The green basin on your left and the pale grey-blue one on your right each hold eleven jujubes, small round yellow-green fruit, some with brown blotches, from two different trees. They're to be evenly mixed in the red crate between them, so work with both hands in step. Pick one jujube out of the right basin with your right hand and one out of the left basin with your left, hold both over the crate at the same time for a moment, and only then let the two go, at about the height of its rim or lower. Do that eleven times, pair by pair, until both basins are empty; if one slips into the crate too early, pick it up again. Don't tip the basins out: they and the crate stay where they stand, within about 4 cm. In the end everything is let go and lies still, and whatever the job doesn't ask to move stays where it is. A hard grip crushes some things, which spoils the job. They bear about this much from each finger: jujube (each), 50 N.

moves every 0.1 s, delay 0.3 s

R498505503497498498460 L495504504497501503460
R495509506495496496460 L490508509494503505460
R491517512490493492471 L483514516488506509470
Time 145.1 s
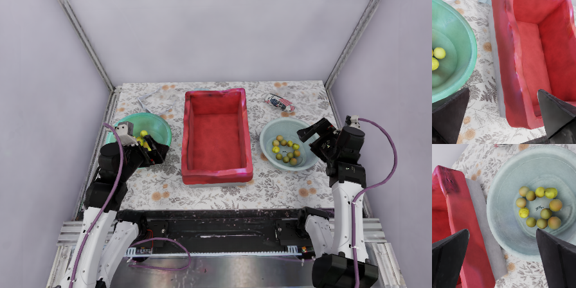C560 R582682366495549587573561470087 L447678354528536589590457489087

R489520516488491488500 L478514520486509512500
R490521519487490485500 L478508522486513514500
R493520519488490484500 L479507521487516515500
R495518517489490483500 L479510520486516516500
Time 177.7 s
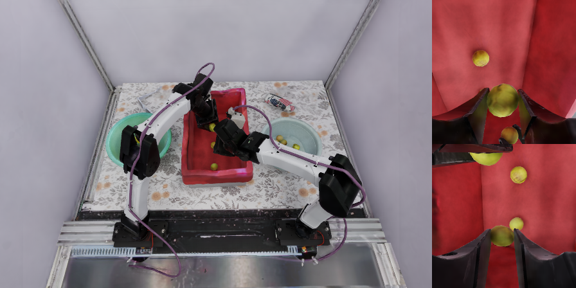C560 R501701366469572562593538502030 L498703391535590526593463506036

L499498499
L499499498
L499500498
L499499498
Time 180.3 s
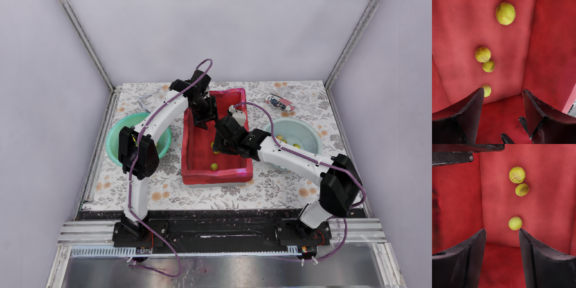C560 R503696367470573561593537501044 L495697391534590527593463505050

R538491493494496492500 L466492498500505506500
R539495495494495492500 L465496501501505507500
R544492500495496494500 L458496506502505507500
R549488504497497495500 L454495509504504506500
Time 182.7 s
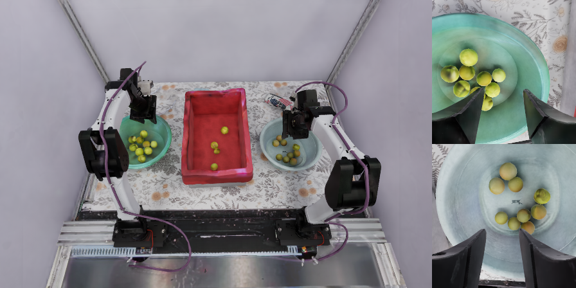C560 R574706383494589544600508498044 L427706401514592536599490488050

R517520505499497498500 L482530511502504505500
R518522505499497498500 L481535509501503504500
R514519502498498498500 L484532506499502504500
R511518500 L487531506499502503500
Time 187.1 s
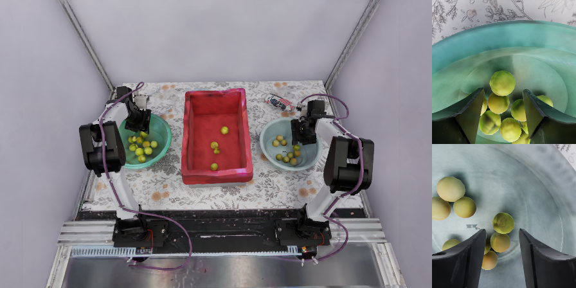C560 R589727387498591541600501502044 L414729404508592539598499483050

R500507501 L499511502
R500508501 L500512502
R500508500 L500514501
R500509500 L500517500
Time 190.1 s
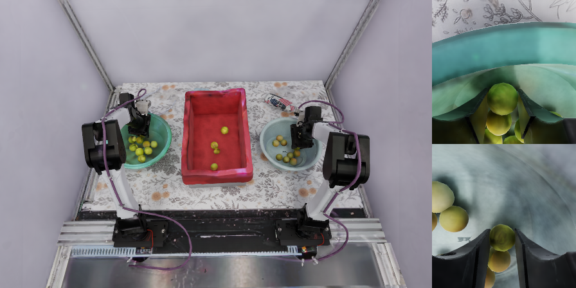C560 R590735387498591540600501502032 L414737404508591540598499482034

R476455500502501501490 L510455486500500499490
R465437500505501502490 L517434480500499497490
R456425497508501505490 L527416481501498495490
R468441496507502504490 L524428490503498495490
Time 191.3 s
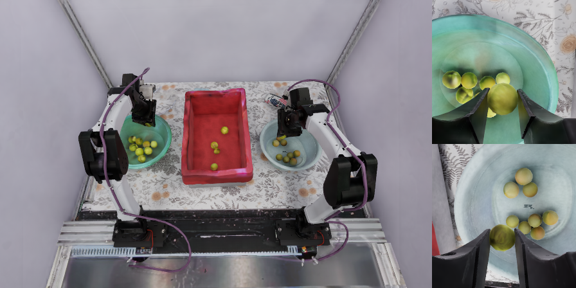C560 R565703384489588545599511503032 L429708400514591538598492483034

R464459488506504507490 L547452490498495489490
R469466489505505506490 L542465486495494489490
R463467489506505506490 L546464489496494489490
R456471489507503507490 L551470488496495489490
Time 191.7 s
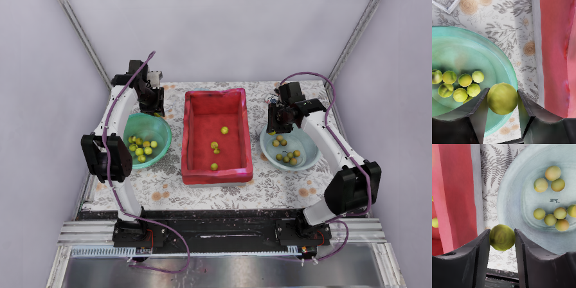C560 R552691380483586548598518503032 L443693401519589542598486485034

R457475489507504507490 L554475487495496489490
R458479491507505507490 L553481486495495490490
R457480493508505507490 L551484487495495490490
R456484494509505508490 L551489487495495490490
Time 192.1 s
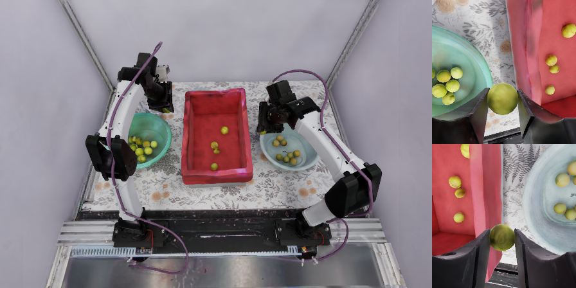C560 R540685377479584550597522502032 L454685400524588541597479489034

R455487497509506508490 L551491488495495490490
R454493500509506509490 L550498489495494490490
R454499502509506509490 L550501491495494491490
R456509504509506509490 L548508493495494491490
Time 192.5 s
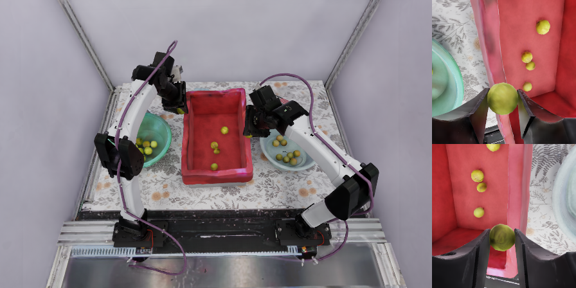C560 R527683371476582551596526503032 L468684397529588537596472492034

R458519504509505509490 L545516494494494492490
R466527504508505508490 L540521495494495493490
R471527506508505507490 L534521496494495494490
R476520508508505507490 L530516497496496494490
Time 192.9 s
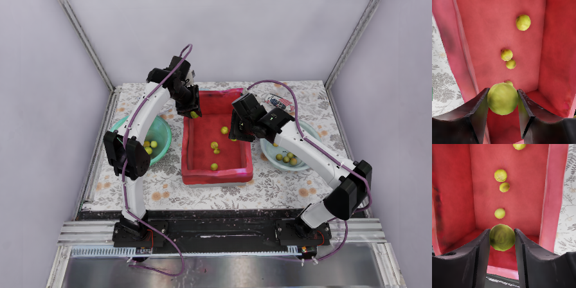C560 R514684368472578555595532502032 L481687395532589533594467496034

R482510510508504506490 L523506498498496495490
R485507509507503506490 L520503498499497496490
R487507507506503504490 L519502498499498497490
R488510505505502503490 L518504497499498497490
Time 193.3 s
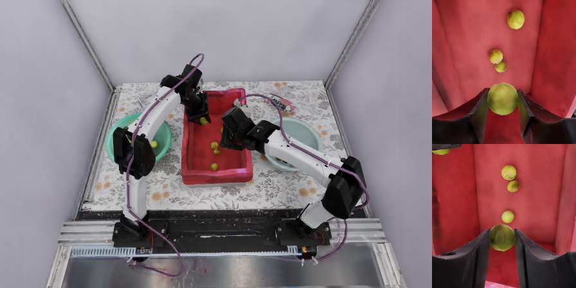C560 R507693366471577557594535501032 L489696393533590528594465501034

R489511503504501502490 L517505496498498498490
R490510503504501502490 L515504496498498498490
R492508503504502502490 L514502497
R491508503504502502490 L514502498
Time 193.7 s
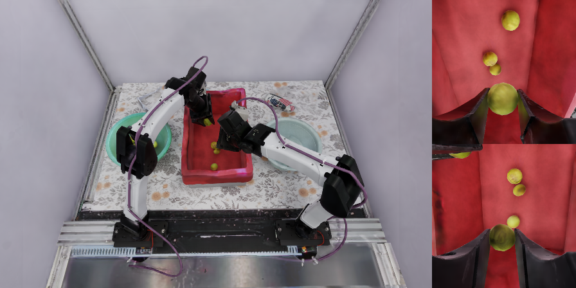C560 R504696367470575559593537501032 L492698393534590528593464502034

R491509502504501502490 L514502497
R493507503504501502490 L512501497
R495505503504501502490 L509500497
R496502504504501502490 L508497498
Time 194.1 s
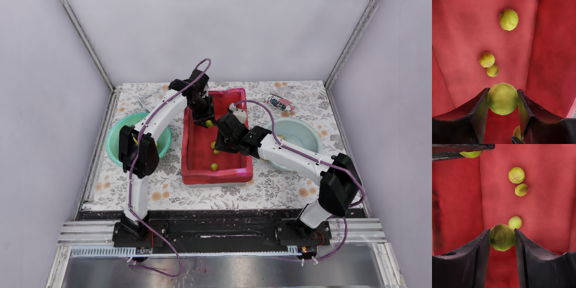C560 R502698367470574559593537501032 L495700393535590527593464502034

R497501503504501502490 L507496498
R497501503503501501490 L506497498
R498502502503501501490 L506496498
R498501502503501501490 L506497498
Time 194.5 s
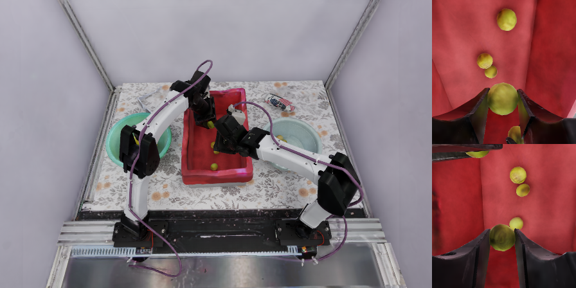C560 R502699367469574560593538501032 L496701393535590527593463502034

R498500502 L504497499
R499498501 L502497500
R499496502 L500497501
R500498500 L499497501
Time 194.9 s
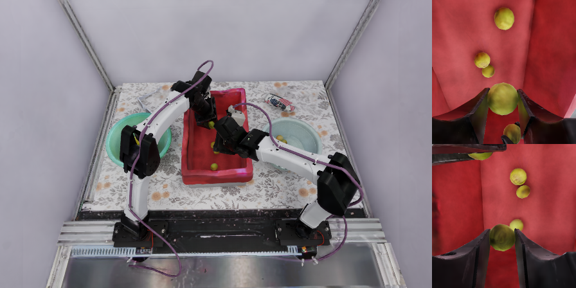C560 R501701367469573561593538501032 L497701392535590526593463503034

L499497501
L500497501
L500497501
L500497501
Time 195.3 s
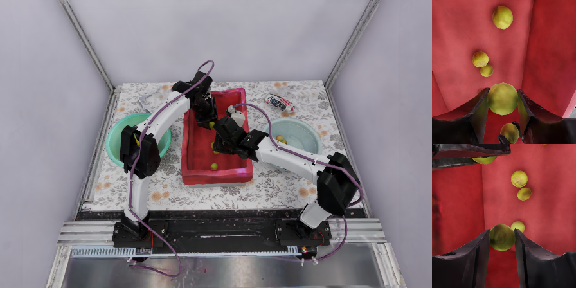C560 R501700368469572562592538501032 L498701392535590526593462504034

L500497501
L500498501
L500497501
L500498501
L500497501
L500498501
L500498501
L500498501
L500498501
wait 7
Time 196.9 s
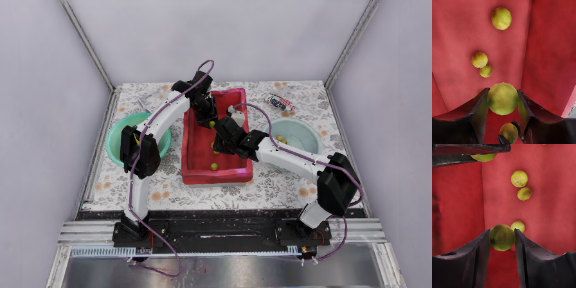C560 R501700368469572562592539501032 L498701392536590527592462504034

hold
R500500500500500500515 L500500500499500501515
R500500500500500500515 L499500499499500501515
R500500500500500500513 L499501499499500501513
L498506498
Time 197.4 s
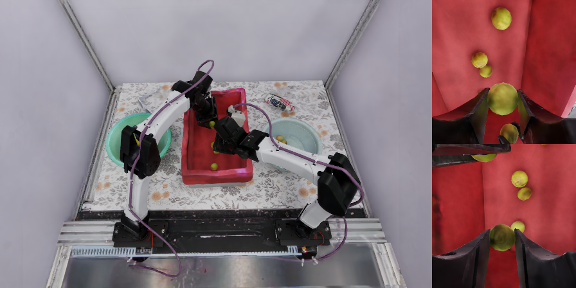C560 R501700368469572562592539501032 L498701392536589527592462504035

L498507497
L499507497
L499506498
R506489501 L493494497499500500500
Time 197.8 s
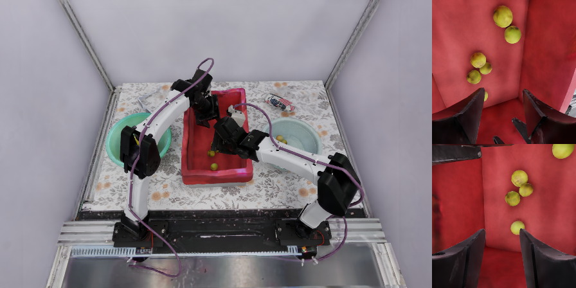C560 R501700368469572562592539501045 L498699393536589528592461503048

R513477502 L486481496501500500500
R527458503497505499500 L474461494502500501500
R536442506496510498500 L463442493505501502500
R544443510495514498500 L454436493507501502500
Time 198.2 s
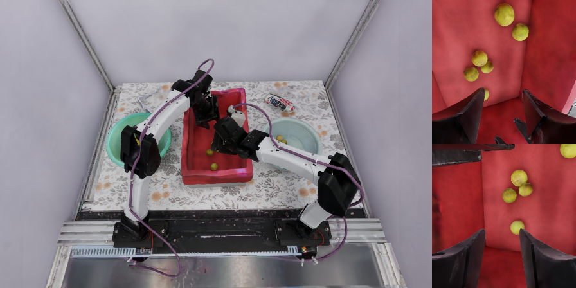C560 R501700368469572562592539501045 L498700392535590526593462504048

R549459506493515496500 L450441489507501503500
R541485500492511495500 L461459485505501503500
R542498500491511494500 L462471485504502504500
R543499502492512495500 L461479486504502505500
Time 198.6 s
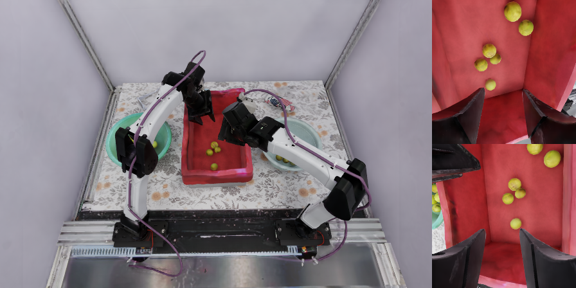C560 R509683370473572564592540493045 L489690392533591527593465505048

R548496505493514496500 L453483486503502505500
R551492507494515497500 L447486485503501506500
R550494507494514497500 L446491485503501507500
R549498506494514497500 L448495484503502507500
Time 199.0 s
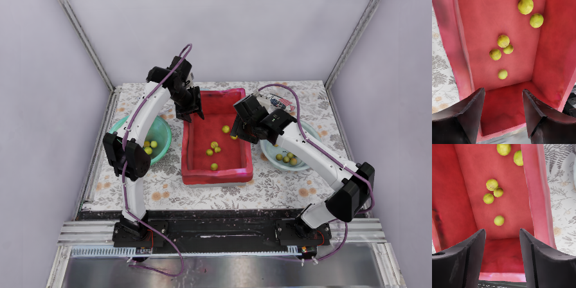C560 R522682370485579560592533480045 L479684389530591528595468504048

R547504506494513497500 L451501484502502507500
R546509506494513498500 L451504486502502507500
R544516505493513498500 L453509488503502507500
R543524504492513497500 L455512490503503507500
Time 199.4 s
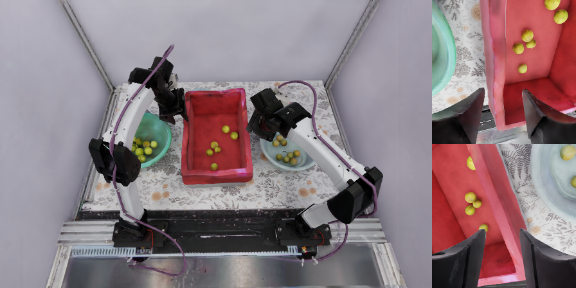C560 R537682372497582557589528464045 L464683385525593528596473505048

R540530503491512497500 L458516493504503507500
R537533504491512497500 L460517496506503507500
R536534506492512497500 L461520498506503507500
R535535509493513497500 L462521499506503507500
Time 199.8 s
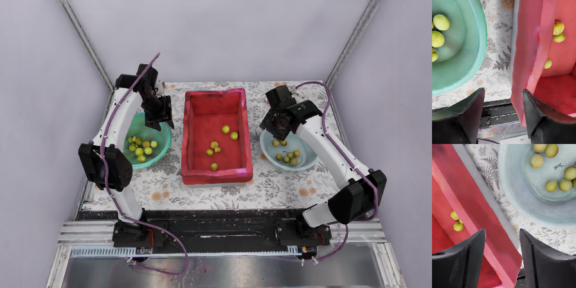C560 R551685375507585552583524450045 L450689381519595524598479506048

R535537512494513497500 L462521501507503507500
R536540514493514496500 L462522501506502507500
R538540514494514496500 L462522501506502508500
R538539514494515496500 L462521501506502508500
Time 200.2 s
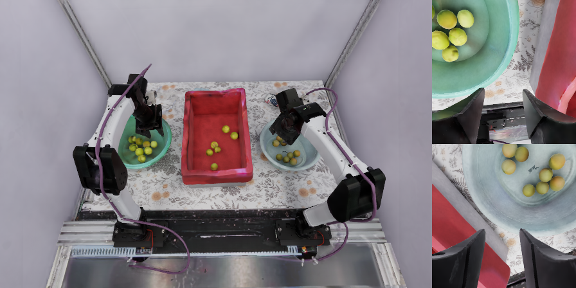C560 R562694374515588544577517438045 L439697378514597522599484506048

R539539512494515495500 L463523500506503508500
R539539511494515495500 L464524499506503507500
R529530508496511496500 L474514501507502506500
R527529506496510496500 L477513502507502506500
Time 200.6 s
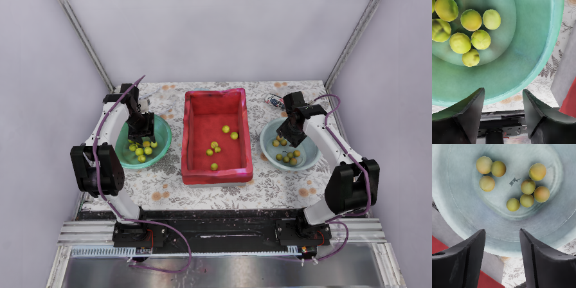C560 R572704377523591536568511428045 L429707376509597521599490505048

R525526505496509496500 L481511503507502506500
R526528505496510496500 L481513500506502505500
R522525502495508496500 L483508500505501504500
R519522500496507497500 L487507500505501504500
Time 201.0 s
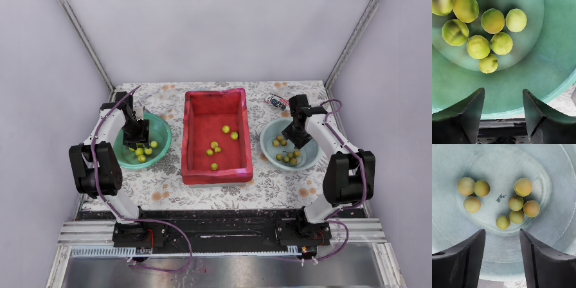C560 R578711378528591530562507421045 L422714374505598520600494505048

R517519501497505497500 L490506500505501503500
R517519500497505497500 L492508498504501503500
R517520499496505497500 L492506498504501503500
R516519499496504497500 L492504499504500503500
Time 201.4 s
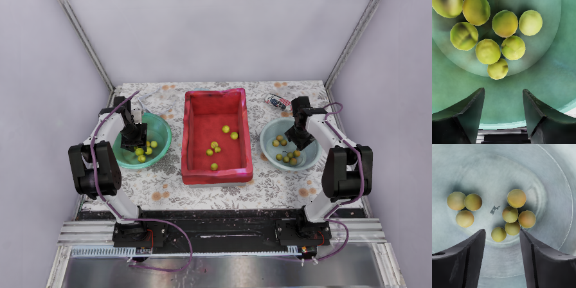C560 R583716379531591526556504418045 L418720374502598521600497503048

R515518499497504497500 L492503499504500502500
R515518499497503497500 L492504499504500502500
R515518498496503497500 L492504498504500502500
R513516499496503498500 L493502499503500502500
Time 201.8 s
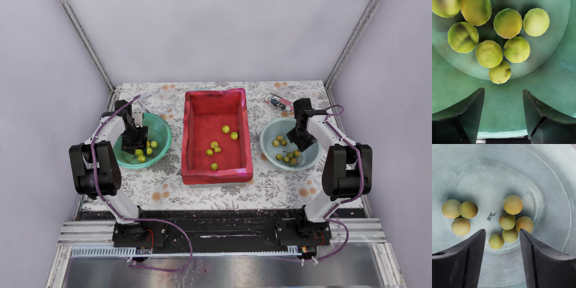C560 R585719379532591525554503416045 L417723373502598521600498503048

R511513499496502498500 L494499500503500502500
R510512499497502498500 L495496501504500502500
R509511498497501498500 L495496500503500502500
R508511498496501498500 L495497500503500502500
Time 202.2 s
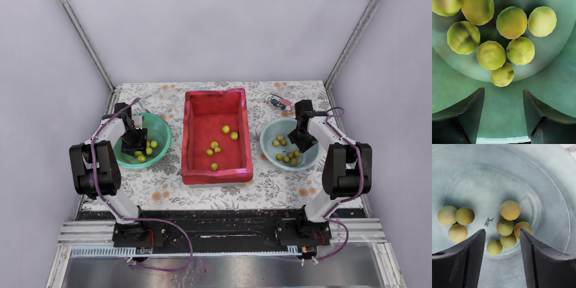C560 R587721379533591524552503415045 L417725372501598521600498503048

R508510498496501498500 L496496499
R507508498497501498500 L497496500
R505505499 L498497500
R503501501
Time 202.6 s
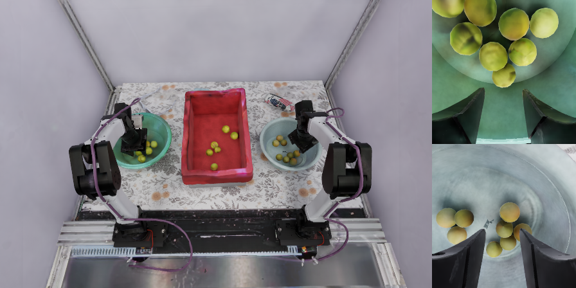C560 R588722379533591523552503415045 L416725372500597523600499503048

hold
hold
hold
hold
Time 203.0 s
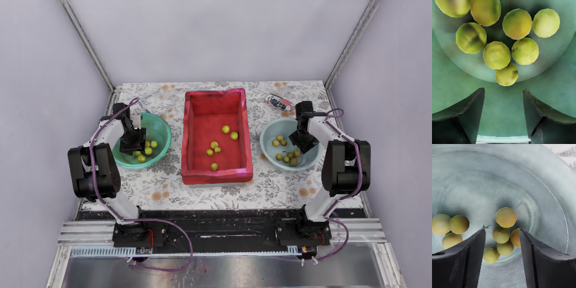C560 R589724378535591521551500414045 L415724372499597525600500503048

R501503499 L501502500502500499500
R502506499 L502504501504500499500
R502508498 L502505501507500499500
R502508498 L502502504507500499500
R501508499 L501501507508500499500
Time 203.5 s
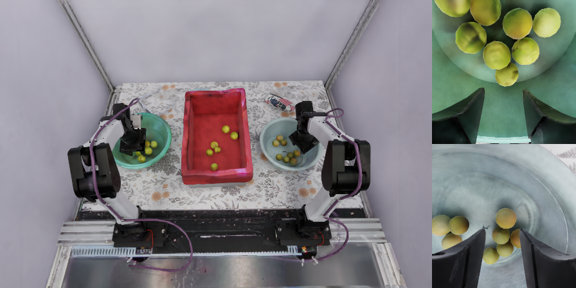C560 R590724379535591521551500414045 L415725372499597525600500503048

R500508500 L501502509509500500500
R500509500 L502505508509500499500
R500510500 L503505507509501499500
R501510501 L503503509509501499500
